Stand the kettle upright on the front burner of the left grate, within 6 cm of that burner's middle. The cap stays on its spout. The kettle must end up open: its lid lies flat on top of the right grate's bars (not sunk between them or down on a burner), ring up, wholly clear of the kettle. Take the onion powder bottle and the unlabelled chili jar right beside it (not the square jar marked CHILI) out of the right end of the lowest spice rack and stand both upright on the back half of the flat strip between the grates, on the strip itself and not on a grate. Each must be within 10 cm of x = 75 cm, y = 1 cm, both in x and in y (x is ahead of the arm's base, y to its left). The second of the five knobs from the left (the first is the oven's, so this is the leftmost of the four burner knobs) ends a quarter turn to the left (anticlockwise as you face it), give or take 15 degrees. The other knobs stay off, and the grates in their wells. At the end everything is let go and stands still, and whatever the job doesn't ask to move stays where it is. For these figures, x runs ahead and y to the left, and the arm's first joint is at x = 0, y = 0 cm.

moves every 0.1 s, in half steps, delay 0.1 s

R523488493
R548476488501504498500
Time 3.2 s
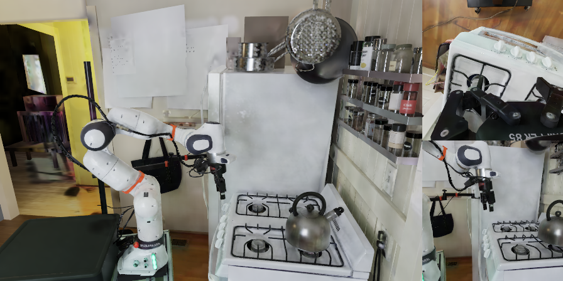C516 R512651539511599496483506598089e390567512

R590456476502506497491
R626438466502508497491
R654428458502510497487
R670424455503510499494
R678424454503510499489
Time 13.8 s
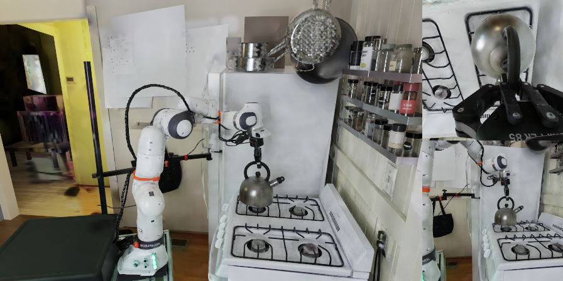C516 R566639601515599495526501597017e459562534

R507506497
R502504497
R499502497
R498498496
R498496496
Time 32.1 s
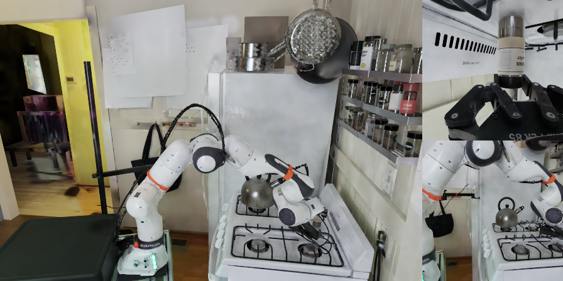C516 R633671552567527569428500569042e495586511

R505506489
R504506490501504498536
R504506490501504498536
R504506490501504498536
R503506492500504500528
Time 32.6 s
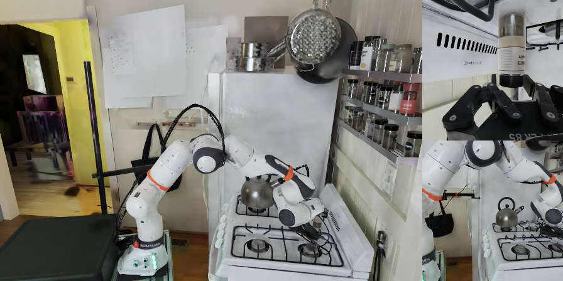C516 R634671552568526569429500570054e495586510

R500506496500502500519
R498506499499502502510
R499504502
hold
hold
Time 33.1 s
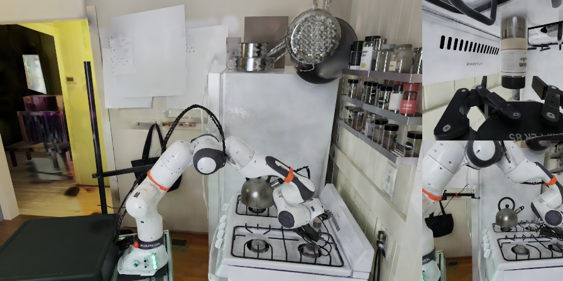C516 R634672551568526568429500571078e495586510

hold
hold
hold
hold
hold
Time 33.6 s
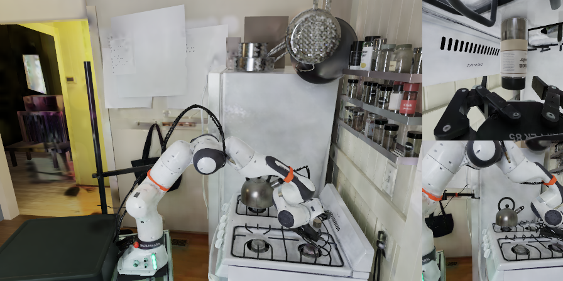C516 R634672551569526568430500571078e495586510

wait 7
R485482483
R468466468
R455430451499502502500
R441402437498504503500
R441368439497508508500
R444350446494510513500
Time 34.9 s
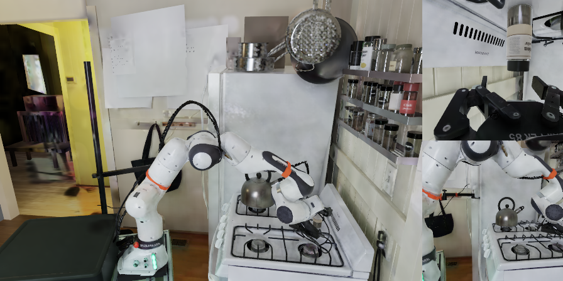C516 R633663545571526565432501573078e490581510

R450342455492514516500
R457340463489516517500
R461346464489518517500
R466352464491518518500
R473358457492522516500
